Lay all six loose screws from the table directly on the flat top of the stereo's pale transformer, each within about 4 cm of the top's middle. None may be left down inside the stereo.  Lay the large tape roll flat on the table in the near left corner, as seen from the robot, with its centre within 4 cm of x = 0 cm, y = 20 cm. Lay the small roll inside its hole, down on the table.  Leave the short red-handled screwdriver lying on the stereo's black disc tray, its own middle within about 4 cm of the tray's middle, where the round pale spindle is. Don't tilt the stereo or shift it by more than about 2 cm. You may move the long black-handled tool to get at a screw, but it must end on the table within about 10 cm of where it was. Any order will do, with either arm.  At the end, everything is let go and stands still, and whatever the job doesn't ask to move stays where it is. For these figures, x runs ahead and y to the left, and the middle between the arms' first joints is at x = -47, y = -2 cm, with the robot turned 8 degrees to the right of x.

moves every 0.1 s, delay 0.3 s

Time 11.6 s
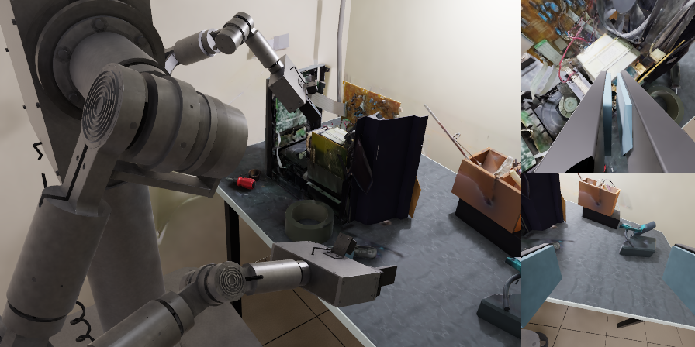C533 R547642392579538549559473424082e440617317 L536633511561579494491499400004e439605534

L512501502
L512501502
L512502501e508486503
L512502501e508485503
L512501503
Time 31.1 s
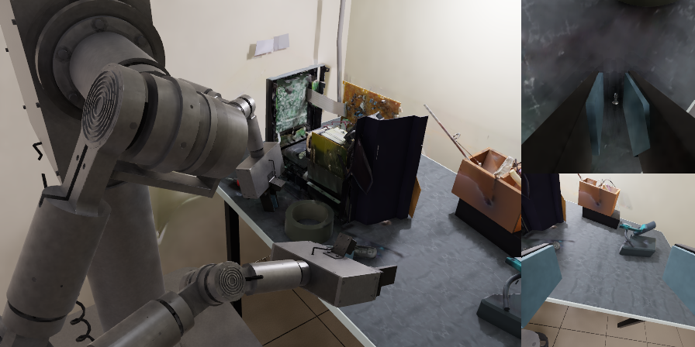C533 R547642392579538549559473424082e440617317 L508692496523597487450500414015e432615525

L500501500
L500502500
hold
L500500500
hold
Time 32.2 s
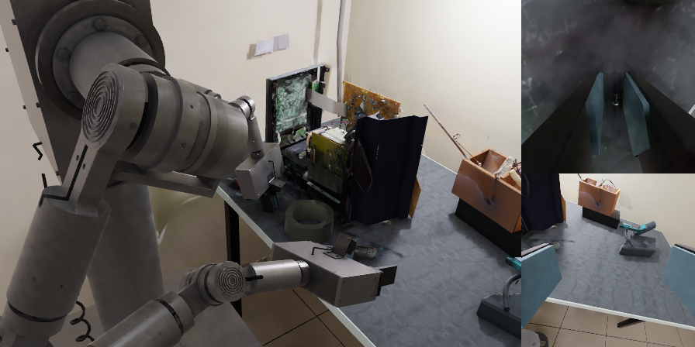C533 R547642392579538549559473424082e440617317 L508692496523596487450500414015e431615525

L500501500500500500491
hold
hold
hold
hold
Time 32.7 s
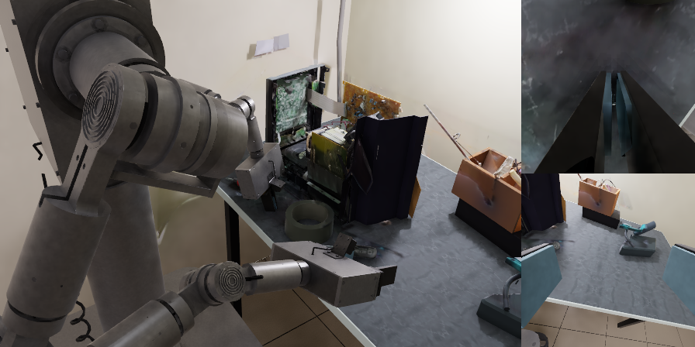C533 R547642392579538549559473424082e440617317 L508692496523596487450500414004e431615525

L500495500500501500496
L500490500
L501487500
L501485500
L501491500
L500498500500500500508
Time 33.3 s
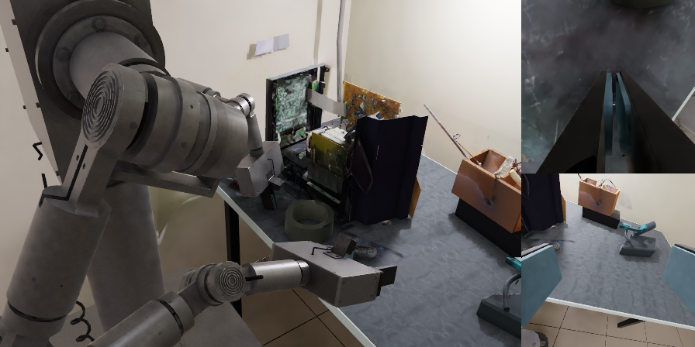C533 R547642392579538549559473424082e440617317 L507690496522597487449500414003e431615525

hold
hold
hold
hold
L505488501499498498500
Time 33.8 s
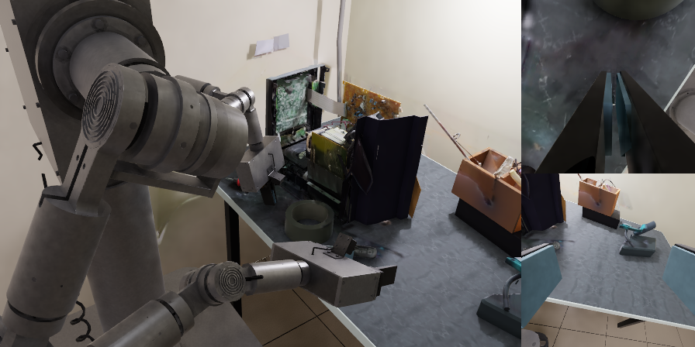C533 R547642392579538549559473424082e440617317 L507687496522597487449500414003e431615526

L510476501499496497500
L514463501498494495500
L517455502498493493500
L519452502498493493500
L519451502498493493500
L519451503498492492500
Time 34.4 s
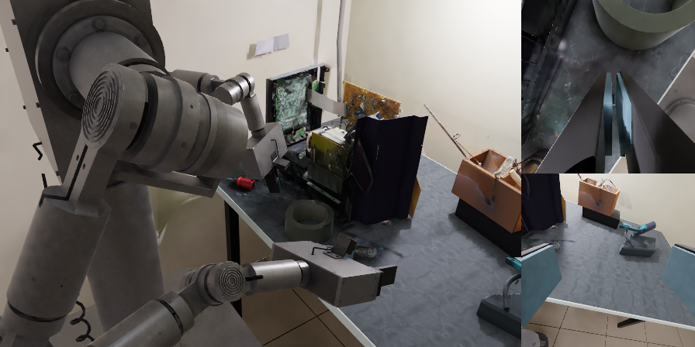C533 R547642392579538549559473424082e440617317 L512675496529595486455500411003e432614527

L519451503498492492500
L522454504498493493500e514481508
L526457506498493493500e516477511
L523468510499494494500
L520480509499495495500
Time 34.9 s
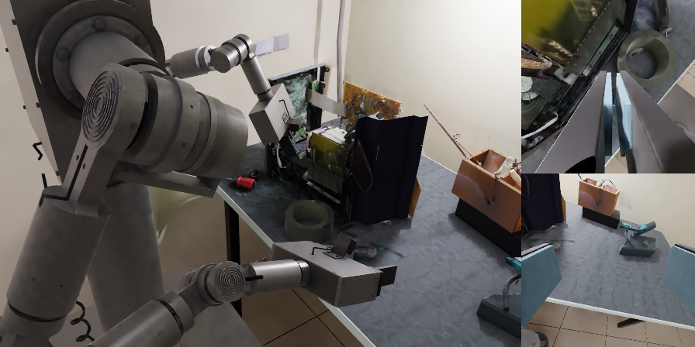C533 R547642392579538549559473424082e440617317 L522648498543590488470502405003e437609528

L515488507499496496500
L511493505499497497500e504490510
L511496505499498498500e505489511
L511496508500498498500
L511498506
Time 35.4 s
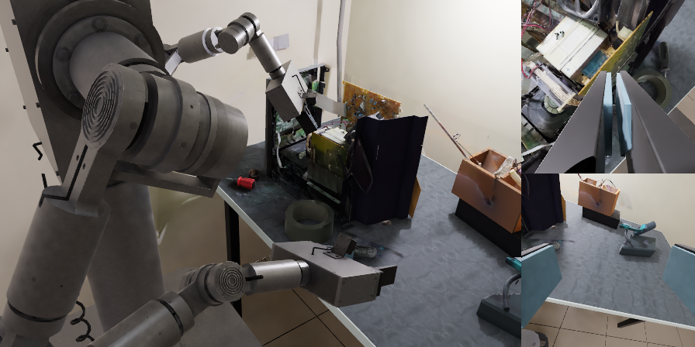C533 R547642392579538549559473424082e440617317 L533636502553585490480501402003e442601531

L511499506500498499500
L511499507500497498500
L512501507499498498500e503493506
L512501507499498498500e503491507
L512500508
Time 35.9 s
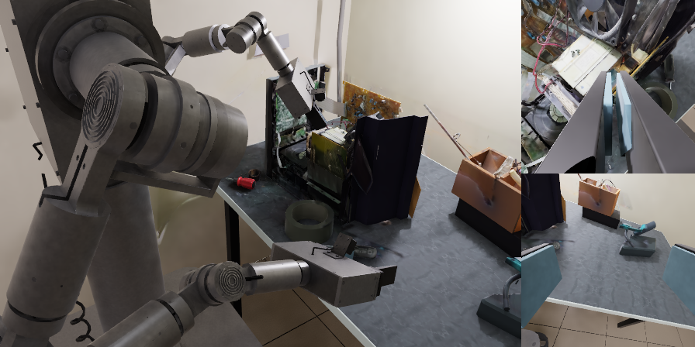C533 R547642392579538549559473424082e440617317 L539635505556583492484501401003e444597533

L511501507500498499500
L509501506500498498500
L509502505500498498500
L511502506
L510504505499499499500
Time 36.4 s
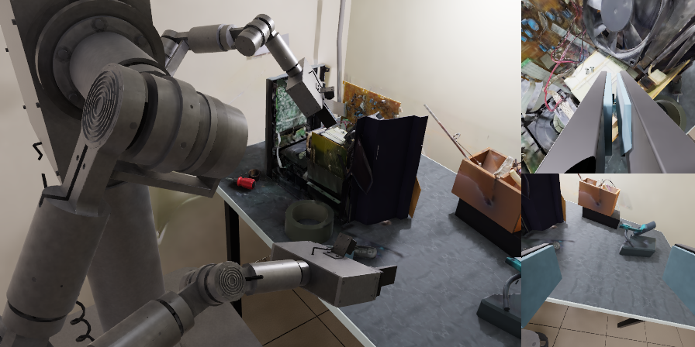C533 R547642392579538549559473424082e440617317 L546635508559581493487501401003e446594534

L510505504
L507509502
L506510501500499500500
L503509500
L501508499e500499503
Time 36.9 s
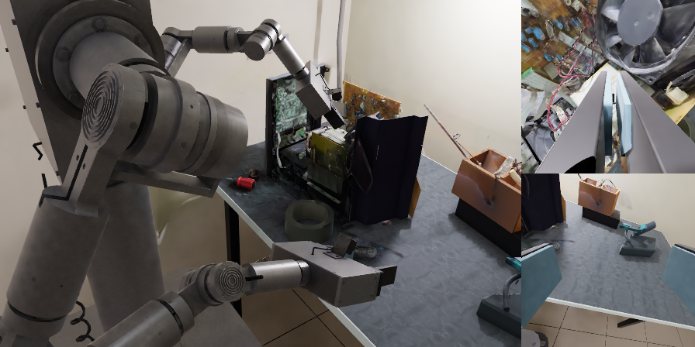C533 R547642392579538549559473424082e440617317 L551638511561579494490500401003e447592533

L501504500500500500514e500498504
L500501501501500500508
hold
hold
hold
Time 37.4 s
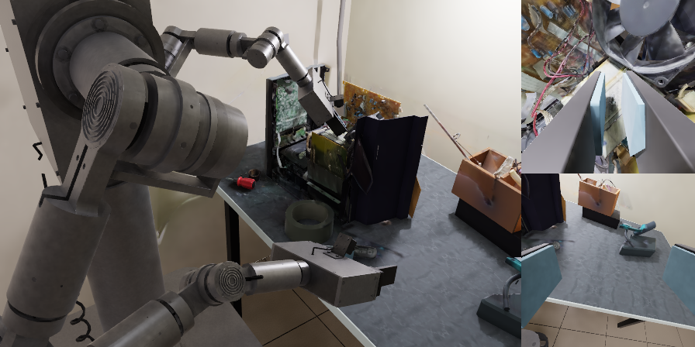C533 R547642392579538549559473424082e440617317 L552641511561579494491500400012e448591532

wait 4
L497490500
L495480500499499500500
L492484499499498500510
L489491499499497501510
L487494499499497501500
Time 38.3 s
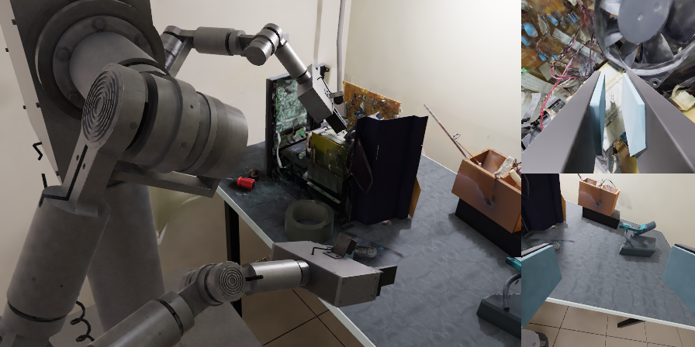C533 R547642392579538549559473424082e440617317 L552638511561579494491500400012e447592533

L487495498499498501500
L488496498499498501500
L489495498499498501500
L489496498499498501500
L489496499499497501500
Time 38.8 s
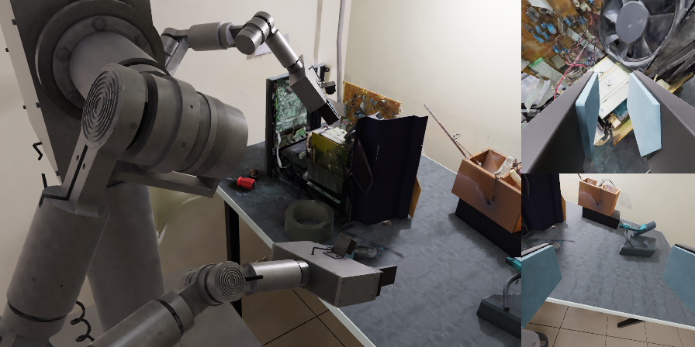C533 R547642392579538549559473424082e440617317 L545633510560580496496498400021e446594535

L488496499500497501500
L487495498500498501500
L487495498499498501500
L489496499499497501500
L489496498499497501500
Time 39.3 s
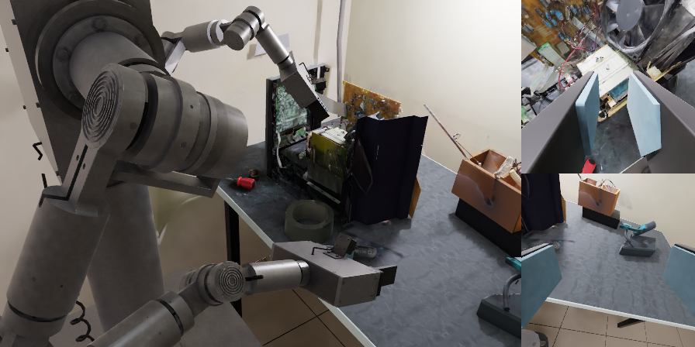C533 R547642392579538549559473424082e440617317 L539630510558581498501497400021e444596536

L488495498499498501500
L488495498499498501500
L489496498499497501500
L489496498
L488495498499498501500
